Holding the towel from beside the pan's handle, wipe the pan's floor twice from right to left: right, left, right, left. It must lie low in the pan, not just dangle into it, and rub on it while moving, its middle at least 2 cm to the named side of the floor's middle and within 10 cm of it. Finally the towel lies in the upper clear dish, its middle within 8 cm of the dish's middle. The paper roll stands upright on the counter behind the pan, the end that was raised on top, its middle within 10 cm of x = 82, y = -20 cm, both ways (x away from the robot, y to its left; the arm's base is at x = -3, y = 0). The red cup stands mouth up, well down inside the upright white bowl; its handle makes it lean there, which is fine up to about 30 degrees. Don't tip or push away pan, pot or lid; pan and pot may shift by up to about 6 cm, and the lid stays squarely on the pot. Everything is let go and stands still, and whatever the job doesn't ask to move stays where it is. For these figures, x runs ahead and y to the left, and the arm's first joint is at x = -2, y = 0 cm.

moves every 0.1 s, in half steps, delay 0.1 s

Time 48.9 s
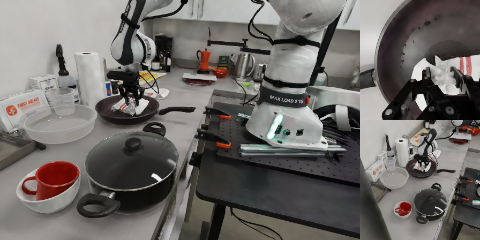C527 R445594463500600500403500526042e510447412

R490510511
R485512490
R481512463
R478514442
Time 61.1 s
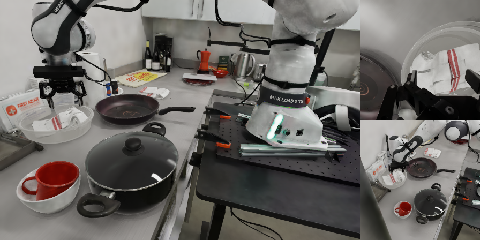C527 R394575413497600500410498457088e500454391

R591360483499500492500
R587392487499500492500
R574420489501500492500
R555456494501500494500
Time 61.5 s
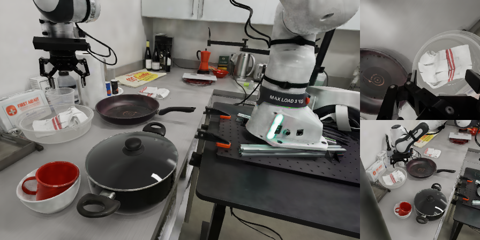C527 R402558411497600500410497457088e508439390

R538480500501500494500
R524494504501502494500
R513500506
R507498507
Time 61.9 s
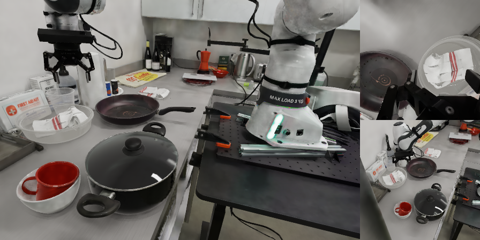C527 R407554410498600500410498457088e512434389

R503496507
R503496507
R501496504
R500496502
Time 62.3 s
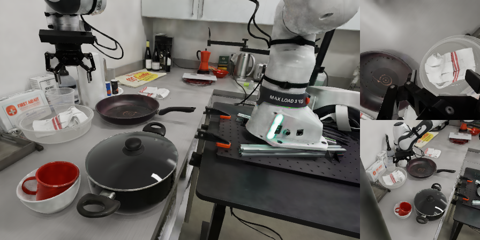C527 R408555410499600500410499457088e512434389

R498496500
R496496499
R496498499
hold
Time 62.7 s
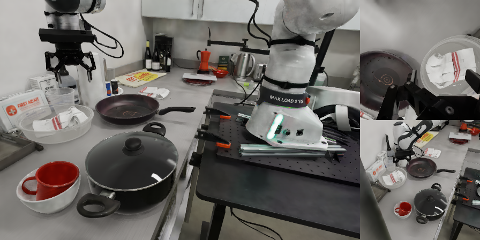C527 R408554410500600500410500457088e512433389

hold
hold
hold
hold
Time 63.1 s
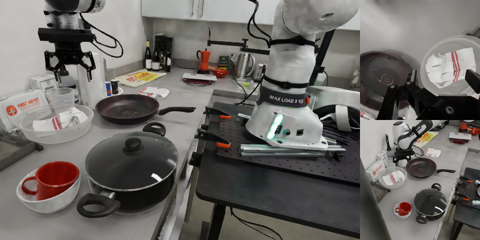C527 R408554410500600500410500457088e512433389

hold
hold
hold
hold
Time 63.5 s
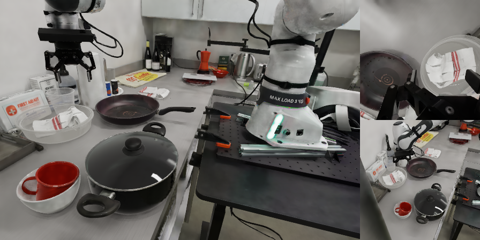C527 R408554410500600500409500458088e512433389

hold
hold
hold
hold
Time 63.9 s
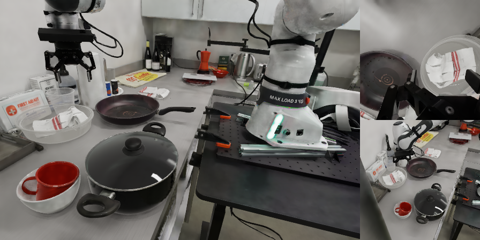C527 R408554410500600500409500458088e512433389

hold
hold
hold
hold
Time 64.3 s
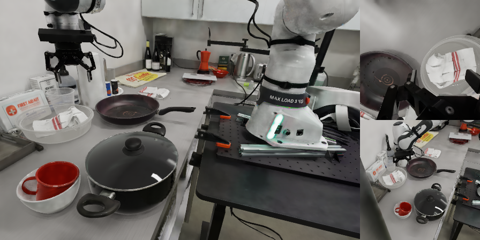C527 R408554410500600500409500457088e512434389

done
